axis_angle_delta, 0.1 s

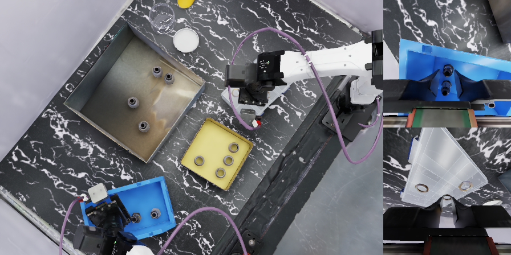R 290 -168 57, 2 -2 -100, 87 49 1, 26. L 401 396 46, 60 -21 -77, -44 -89 -9, 41. Camera 274 166 1027, 8 -11 -99, -80 -59 0

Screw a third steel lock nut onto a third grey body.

right position: -0.2 0.1 -0.1; rotation: 0.37 0.93 0.00 0.7; gripper: 0.0
left position: -0.1 -0.3 -0.2; rotation: -0.76 0.31 0.56 0.9; gripper: 4.1
